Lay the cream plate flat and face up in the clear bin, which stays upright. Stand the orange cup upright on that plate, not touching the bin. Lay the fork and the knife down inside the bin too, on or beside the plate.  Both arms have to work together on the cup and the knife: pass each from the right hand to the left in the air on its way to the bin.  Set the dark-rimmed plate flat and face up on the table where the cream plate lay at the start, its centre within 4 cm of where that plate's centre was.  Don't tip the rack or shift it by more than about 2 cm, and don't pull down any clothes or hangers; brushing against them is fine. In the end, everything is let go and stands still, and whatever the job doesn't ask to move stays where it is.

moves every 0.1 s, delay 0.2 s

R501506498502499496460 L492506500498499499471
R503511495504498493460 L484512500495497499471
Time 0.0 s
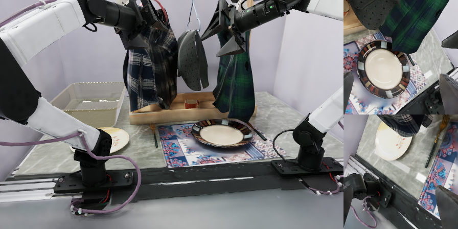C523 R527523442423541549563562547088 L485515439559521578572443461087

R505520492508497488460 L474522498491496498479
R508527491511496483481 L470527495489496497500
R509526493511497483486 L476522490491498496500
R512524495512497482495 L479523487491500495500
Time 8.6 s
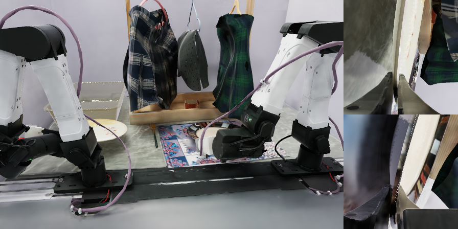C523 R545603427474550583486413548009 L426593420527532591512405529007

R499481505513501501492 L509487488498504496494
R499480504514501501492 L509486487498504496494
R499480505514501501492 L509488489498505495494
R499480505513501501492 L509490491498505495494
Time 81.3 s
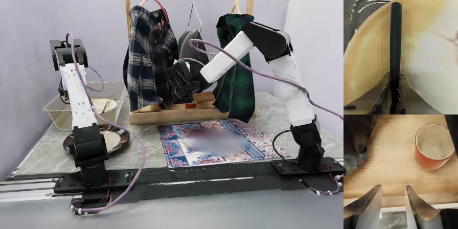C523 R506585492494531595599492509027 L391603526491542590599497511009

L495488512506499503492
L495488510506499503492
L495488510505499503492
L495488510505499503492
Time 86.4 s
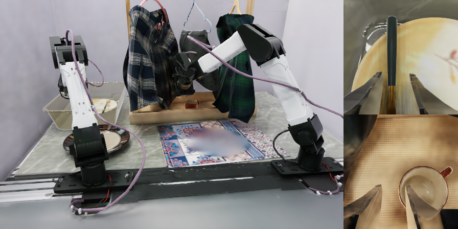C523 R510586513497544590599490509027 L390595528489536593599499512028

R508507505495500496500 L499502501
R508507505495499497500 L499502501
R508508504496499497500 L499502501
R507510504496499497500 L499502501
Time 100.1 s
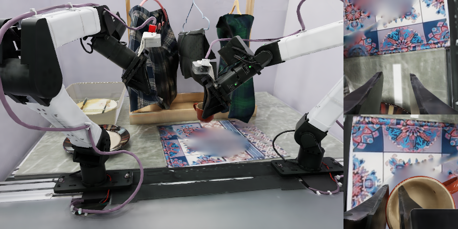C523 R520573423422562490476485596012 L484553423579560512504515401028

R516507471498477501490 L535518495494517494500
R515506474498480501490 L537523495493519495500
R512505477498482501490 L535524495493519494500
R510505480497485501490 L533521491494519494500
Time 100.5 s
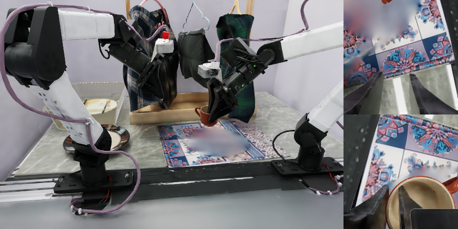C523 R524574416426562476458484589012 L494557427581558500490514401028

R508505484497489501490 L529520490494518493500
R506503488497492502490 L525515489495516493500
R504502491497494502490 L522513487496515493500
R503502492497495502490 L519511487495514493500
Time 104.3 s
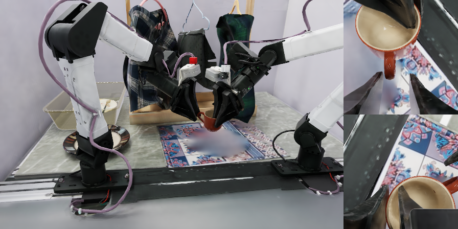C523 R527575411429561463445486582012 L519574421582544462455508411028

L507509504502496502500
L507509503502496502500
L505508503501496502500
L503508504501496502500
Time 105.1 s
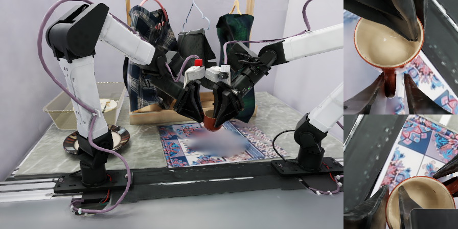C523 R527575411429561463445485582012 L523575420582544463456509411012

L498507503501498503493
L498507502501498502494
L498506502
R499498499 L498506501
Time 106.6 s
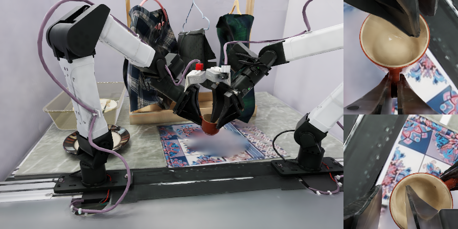C523 R527575411429560463445486582027 L522579421581549467459507409006

R501502502 L506487501500502495494
R501502502 L506487501500502495494
R501502502 L506487501500502495494
R501502501 L506488500500502496494
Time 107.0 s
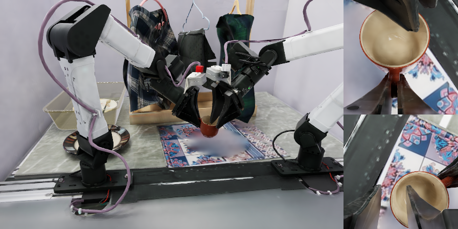C523 R527575410429560463445485582028 L521580421580550467459506409006

R501498501 L505490500500501496494
R502493501 L503494500
R505481502 L501498500
R510471502
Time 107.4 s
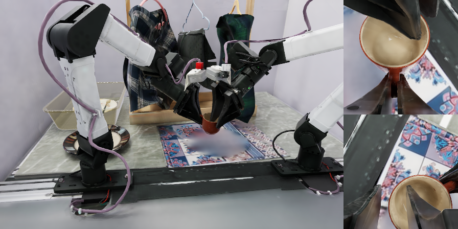C523 R527574411429559463445485582028 L522577421582547466458508410006

R521462505500500497500
R530459506499499496500
R534467502498498495500
R534476495496496494500
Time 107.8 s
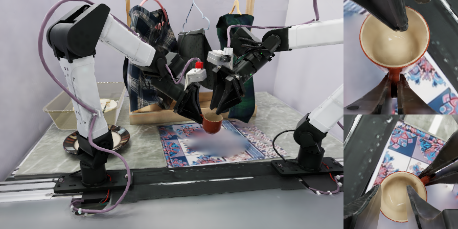C523 R528562414426558467448481584028 L523577421582546465457508410006

R526492488494494494500
R518501486494494495500
R510507486494494496500
R506508488495495497500
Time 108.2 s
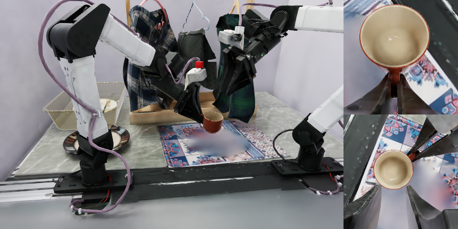C523 R535552418426560470450480584028 L523577421582546466457509410006

R504507491496496498500
R503506492496497498500
R503505493497498498500
R502505495497498498500
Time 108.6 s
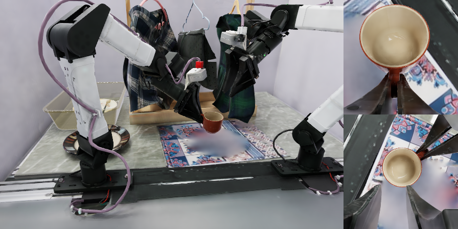C523 R536552416428560466447483583028 L523576421582546466458509410006

R501504497
R500503498
L499501499
L499502499
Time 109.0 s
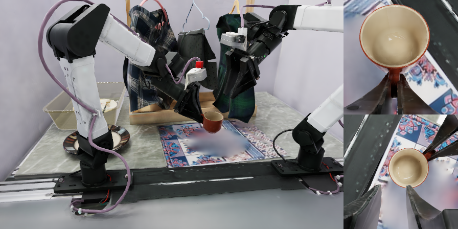C523 R537553415429561464445486582028 L523576421582546466458509410006

L499502499
L499502500
hold
hold
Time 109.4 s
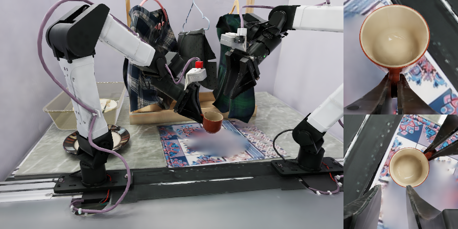C523 R537554415430561463445486582028 L523577421582546466458509410006

hold
L489495502500496502494
L478489504500493503494
L466483504500488504494
L458482505499485505494
L454485503498483506494
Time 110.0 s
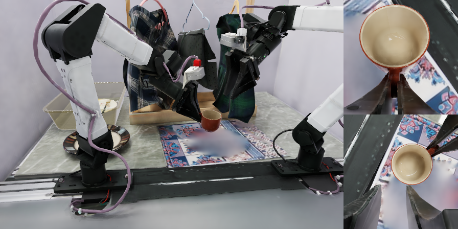C523 R537554415430561463445486582028 L520574421583546469460510409006

L466494500496488507494
L465497499495487508494
L463497498494486508494
L456494500494482508494
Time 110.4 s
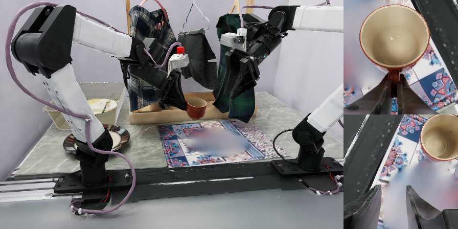C523 R537554415430561463445486582028 L509566423587546483474513404006

L453490499495481507494
L453491496495481507494
L458494496494482507494
L458492495495482506494
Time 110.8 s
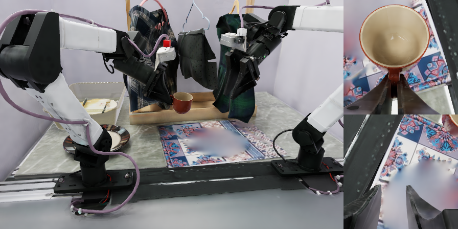C523 R537554415430561463445486582028 L497561424587549498491512401006

L457489496496481506494
L464488497497484505494
L464484497499483505494
L462483495499482505494
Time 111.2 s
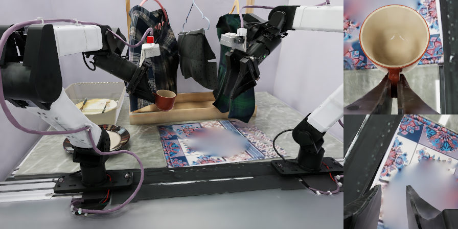C523 R537554415430561463445486582028 L484559423584552515512508401006

L469487496499485505494
L469486495499484505494
L469487494498484505494
L462485497499479505494
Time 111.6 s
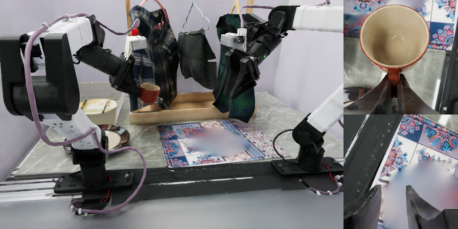C523 R537554415430561463445486582028 L474554422578554532532509406007

L460484498500477505494
L463485498499478505494
L466486499499479504494
L464486505499479503494
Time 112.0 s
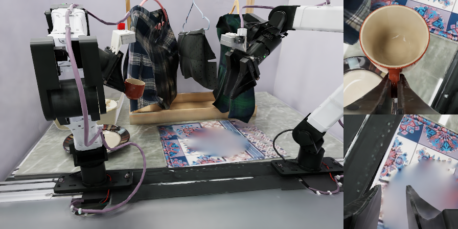C523 R537554415430561463445486582028 L462550423565556551555512417007

L461487510499478503494
L472491509498486502494
L472494514497488501494
L468496520498488500494
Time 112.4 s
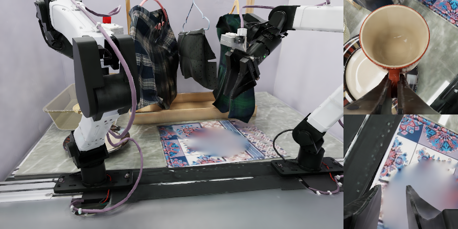C523 R537554415430561463445486582028 L451546424548557567574515434007

L461496525499485501494
L457497533499485501494
L458499537500486501494
L458500540500486501494
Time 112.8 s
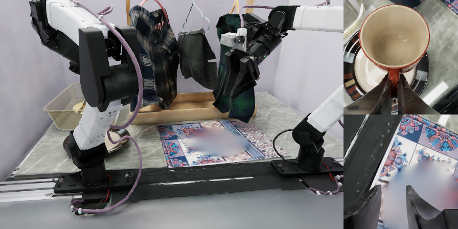C523 R537554415430561463445486582028 L444547428541558571581512443007

L466499532501489502494
L469502535501489501494
L472504538501490500494
L471508544501490499494
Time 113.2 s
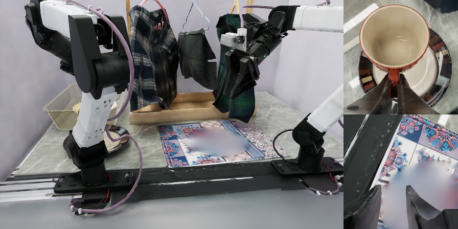C523 R537554415430561463445486582028 L433548437533558574588511453007

L475509537500491499494
L475510539501490500494
L477508541502490500494
L475511548502490500494
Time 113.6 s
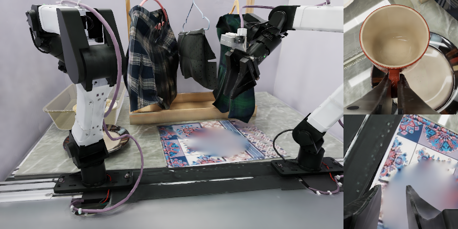C523 R537554415430561463445486582028 L427550447528557577591509460007

L478510540501491500494
L478511541502490500494
L479510543503489501494
L478512550504489500494
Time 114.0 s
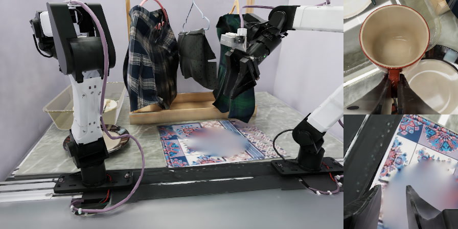C523 R537554415430561463445486582028 L422553457524557579594507466007

L480511542503490501494
L480511542503489501494
L481510544504489502494
L481512551505488501494
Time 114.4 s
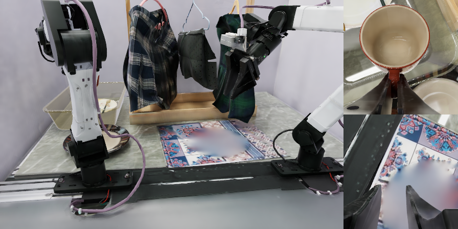C523 R537554415430561463445486582028 L419557468520556581596505473007

L482510543504490502494
L481509543506488502494
L481506545507488503494
L481508552508487502494
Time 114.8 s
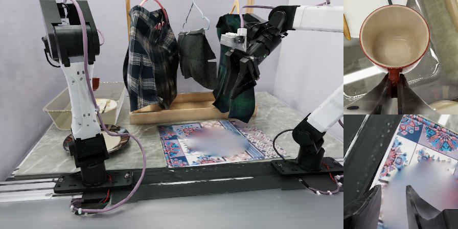C523 R537554415430561463445486582028 L416563478515555582598503480007

L483508544506489502494
L482506545507488502494
L481500549510487504494
L481500556512486504494
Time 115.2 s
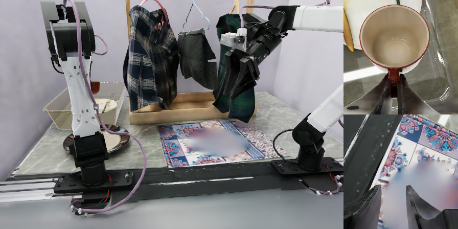C523 R537554415430561463445486582028 L413570487509555583599501488007

L483497549511488504494
L482497548512487504494
L481497549513485504494
L480500555514484504494
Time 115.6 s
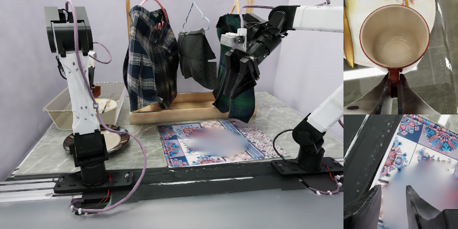C523 R537554415430561463445486582028 L412577497502554584600500497007

L483499547512486503494
L484503542512486503494
L484501539513486503494
L484502540514486504494
